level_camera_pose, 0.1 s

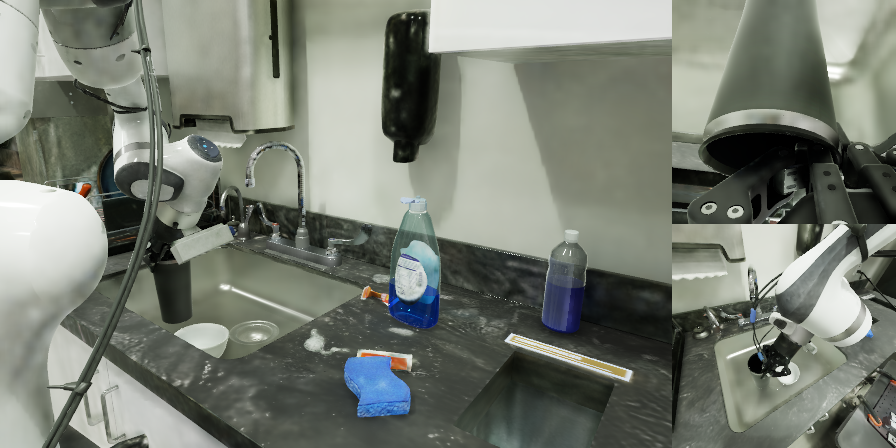R -402 363 966, -49 79 37, -55 6 -84, 11. Camera 407, 0 27 96, 100 0 0
R399591492451579537445506416011

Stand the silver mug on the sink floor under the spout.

R408591498453579540440505420000
